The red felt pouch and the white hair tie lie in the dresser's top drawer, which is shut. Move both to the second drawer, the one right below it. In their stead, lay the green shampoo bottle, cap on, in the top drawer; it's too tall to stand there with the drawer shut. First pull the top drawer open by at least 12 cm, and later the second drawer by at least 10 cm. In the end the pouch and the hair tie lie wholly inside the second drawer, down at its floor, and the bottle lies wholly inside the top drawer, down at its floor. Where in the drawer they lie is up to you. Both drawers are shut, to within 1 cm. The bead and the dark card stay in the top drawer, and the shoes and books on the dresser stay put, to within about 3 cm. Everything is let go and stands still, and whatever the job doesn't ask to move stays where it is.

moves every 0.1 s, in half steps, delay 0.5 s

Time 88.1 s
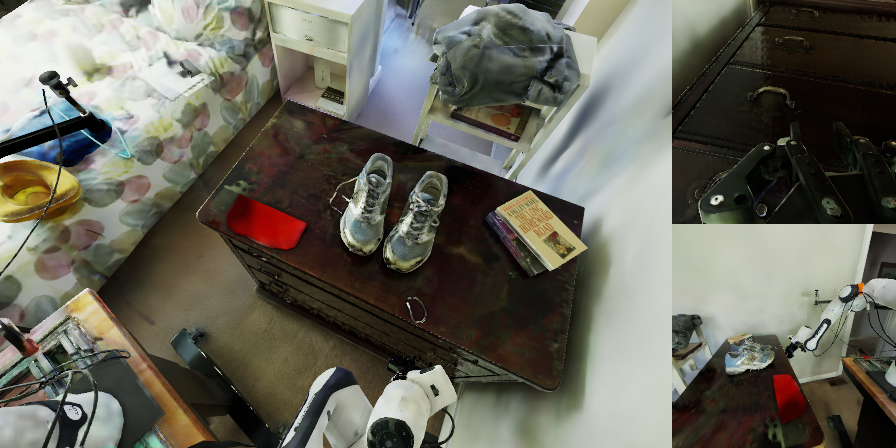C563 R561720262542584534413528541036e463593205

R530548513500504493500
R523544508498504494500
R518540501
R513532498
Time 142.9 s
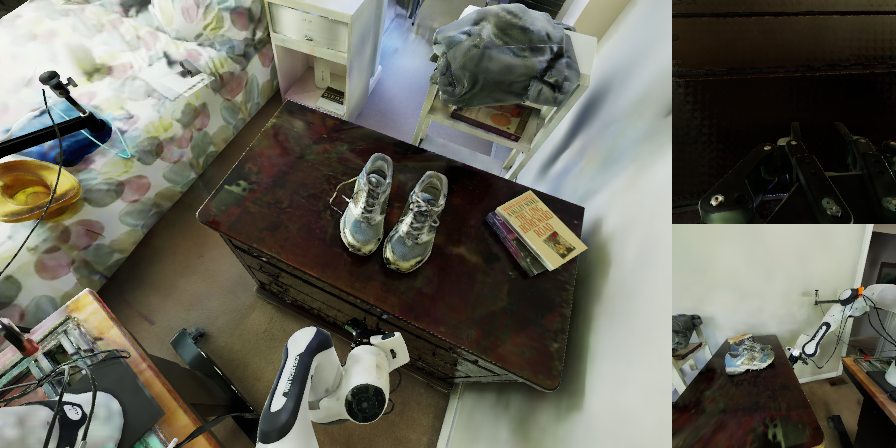C563 R529730289515584552409490541035e462598201

R519504538
R519504538
R519504538
R519504538
R519504538
R519504538
R519504538
R519504538
R519504538
R500500500500500500500
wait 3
R487470470
R476436438
R487398420496498498514
R498372407492498496514
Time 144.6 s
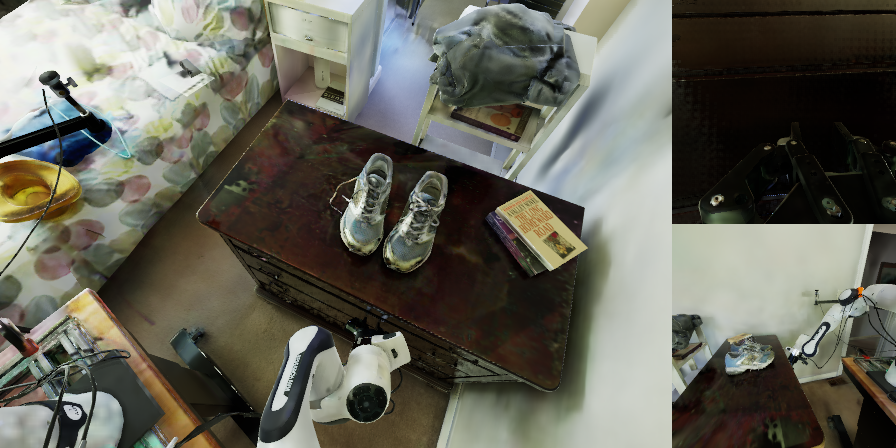C563 R529729289515584552410490542035e462597201

R509360411489496496525
R513358420486494498516
R517360425484494499526
R519364428484494499520
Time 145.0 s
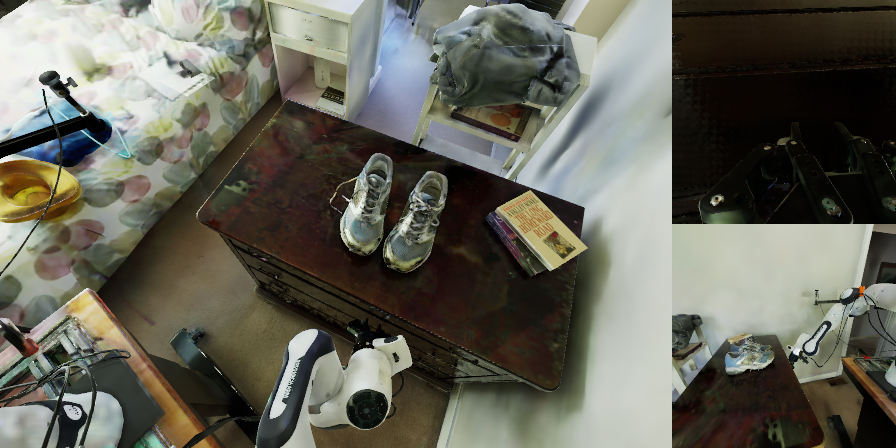C563 R530724285517583554410490543038e460593197

R521368427484496499524
R523372428487498500516
R508414447488498501513
R494454465490498503507
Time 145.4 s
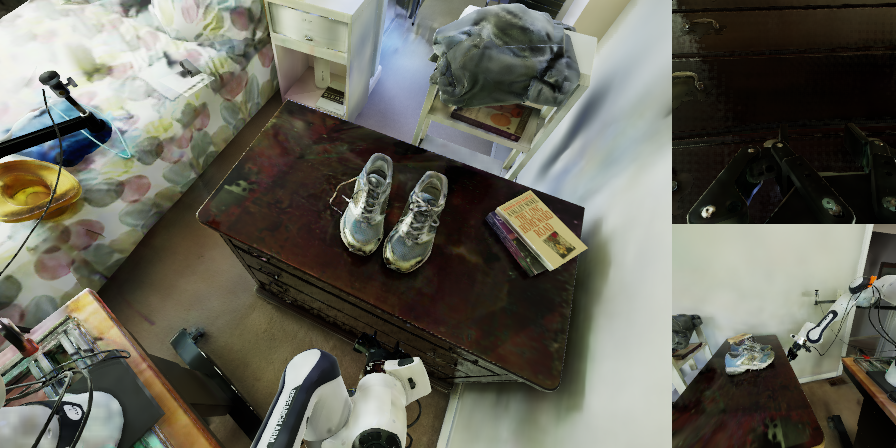C563 R537702273522583552410496544064e453579188

R480490483492498506500
R478504494495498506500
R482506493496498505500
R486504491496498505500
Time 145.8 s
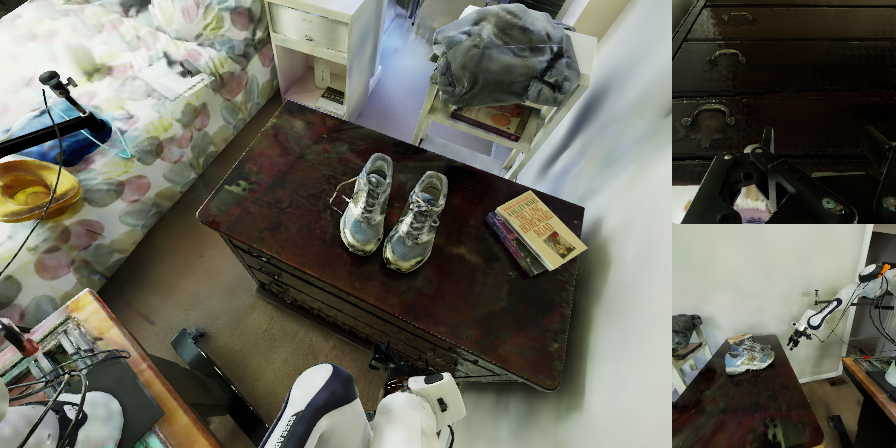C563 R544682264524584549410501544089e447568184

R492502489
R494500489
R497498492
R499498496
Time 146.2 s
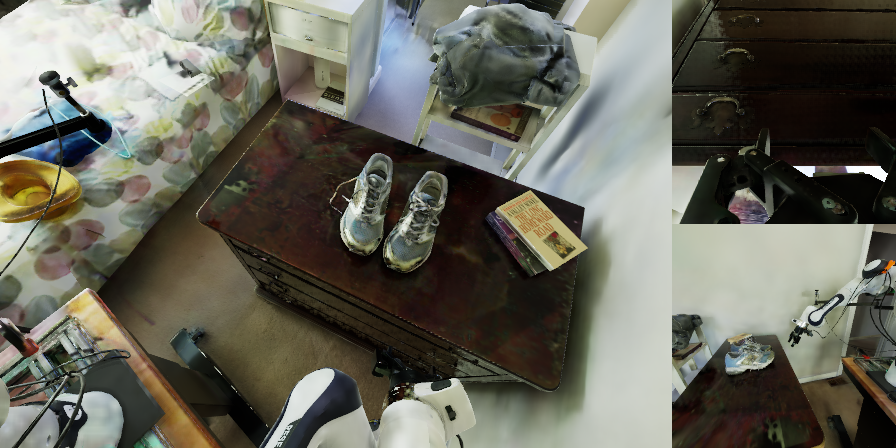C563 R543680263523585548410501543089e445564183

R499500498
hold
hold
hold
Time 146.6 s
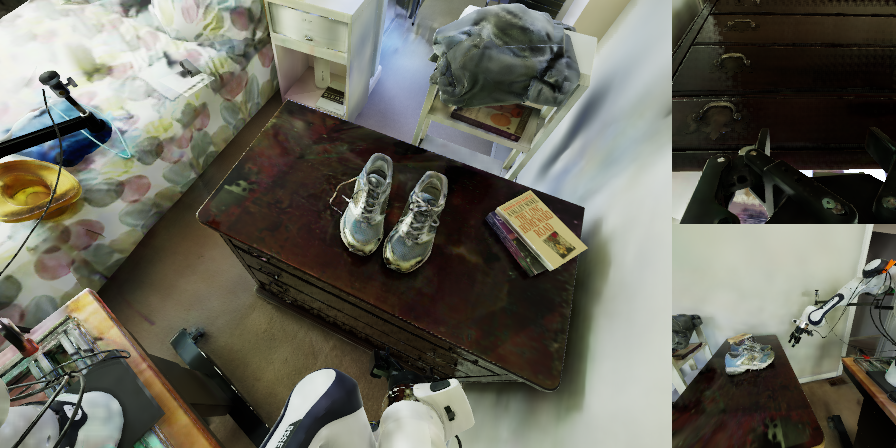C563 R542680262522585547409500542089e445564183

hold
hold
hold
hold
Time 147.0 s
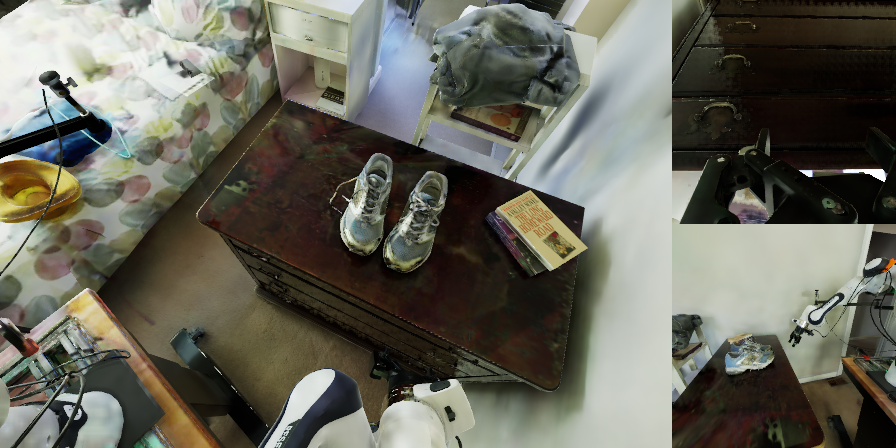C563 R542680262521586547409500542089e444563183

hold
hold
hold
hold
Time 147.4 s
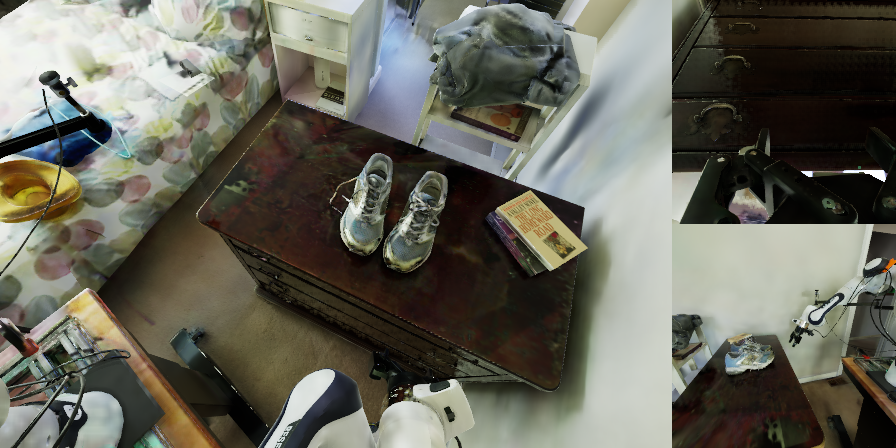C563 R542680262521586547409500542089e444563183

hold
hold
hold
hold
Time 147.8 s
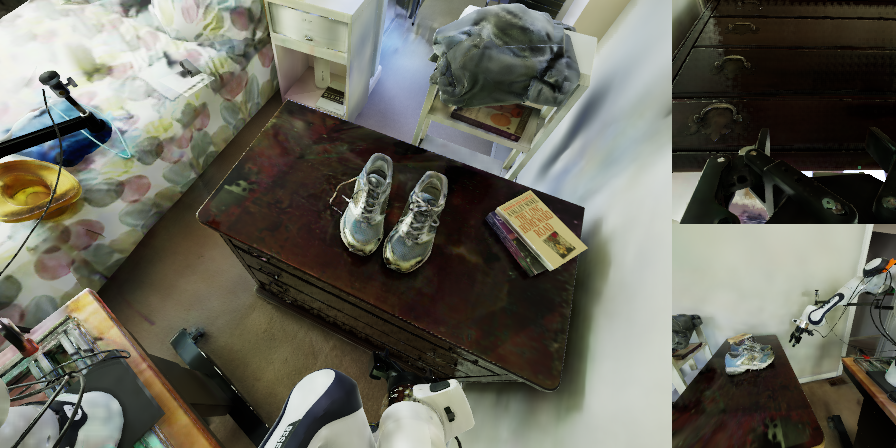C563 R542680262521586547409500542089e444563183

hold
hold
hold
hold
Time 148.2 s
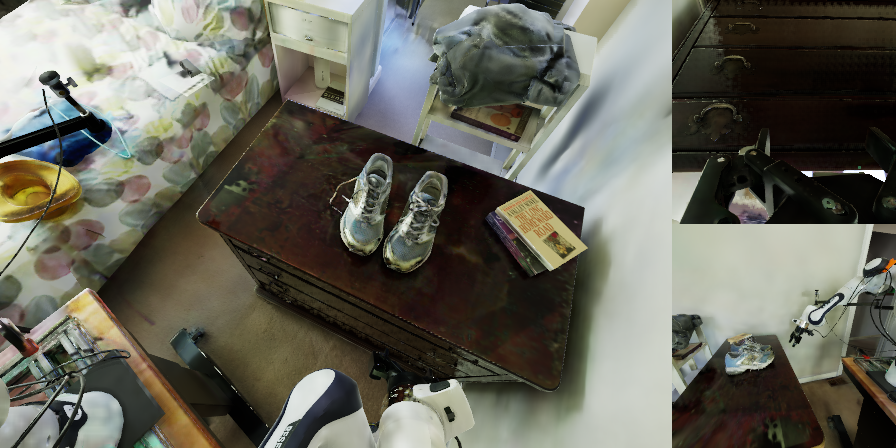C563 R542680262521586547409500542089e444563183

done
